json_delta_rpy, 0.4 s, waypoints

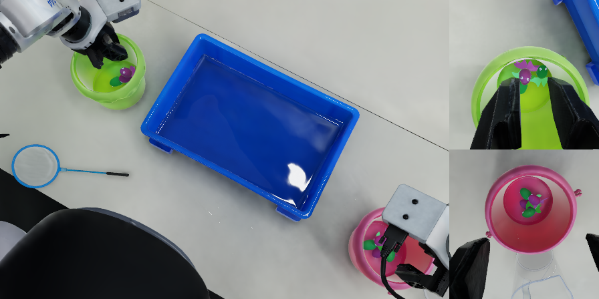R 237 -259 163, 1 11 -99, 99 -16 -1, 79. L 328 246 117, 28 -22 -93, -55 -83 4, 25. Camera 111 -44 744, 22 11 -97, 44 -90 0

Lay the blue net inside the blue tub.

{"right": {"position": {"x": -0.4, "y": 0.5, "z": -0.2}, "rotation": {"roll": 0.3, "pitch": -0.1, "yaw": 0.1}, "grip": 1.00}, "left": {"position": {"x": -1.1, "y": -2.5, "z": 9.4}, "rotation": {"roll": 0.1, "pitch": 0.5, "yaw": -0.2}, "grip": 0.32}}
